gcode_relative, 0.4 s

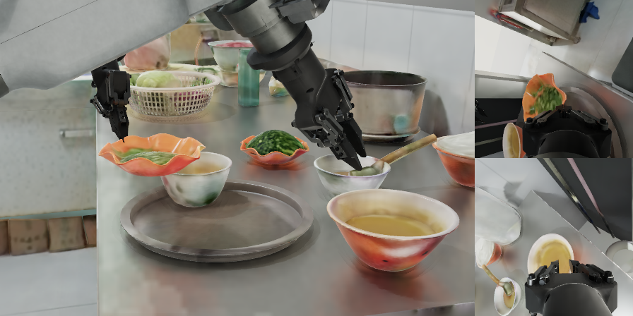R 593 -357 193, 61 12 -79, -53 -67 -51, 23. L 315 -58 149, 16 -69 -70, -39 61 -69, 3. Camera 287 -1006 413, 21 93 -30, 97 -22 1

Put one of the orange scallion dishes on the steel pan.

T1 G91 G1 X0.0 Y0.0 Z0.0 A0.0 B0.0 C0.0 S23.8
T2 G91 G1 X2.0 Y1.3 Z-55.9 A0.2 B0.1 C-2.3 S0.0
